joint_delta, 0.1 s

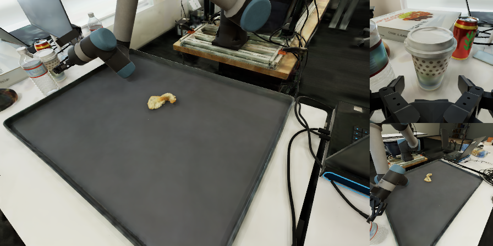R joints -222 -34 98 -216 -115 13, 591 -492 73, 32 -85 -42, -94 -35 0, 85. Camera 874 370 454, -53 -43 -73, -57 82 -7

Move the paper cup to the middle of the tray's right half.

R484519469506528484500
